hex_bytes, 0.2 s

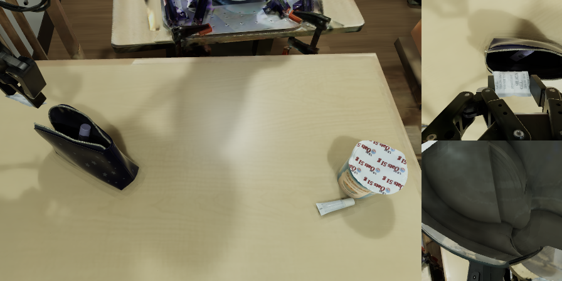R -283 366 269, 0 100 0, 91 0 -41, 48. Camera 550, 0 89 46, 100 0 0

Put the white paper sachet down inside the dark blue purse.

80D82291C800800800E9D
